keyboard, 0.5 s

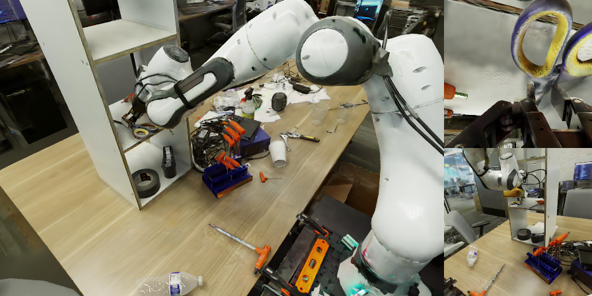R -316 496 722, -58 78 23, -38 -2 -92, 20. Camera 855, 0 65 76, 100 0 0

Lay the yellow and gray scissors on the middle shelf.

> a26 f7 w20 x20
